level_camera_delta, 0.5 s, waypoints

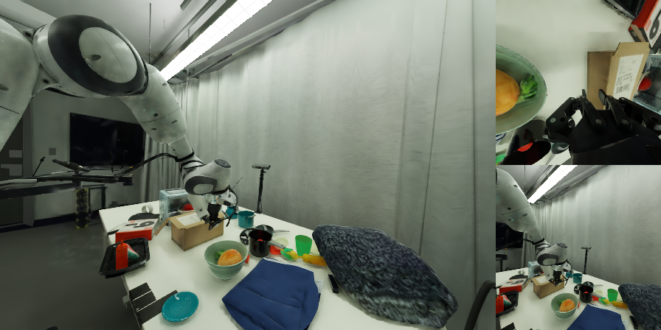R -175 319 724, -24 88 41, -62 -46 64, 37. Camera 449, 0 4 100, 100 -3 0

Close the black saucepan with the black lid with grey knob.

R594519556497578499503
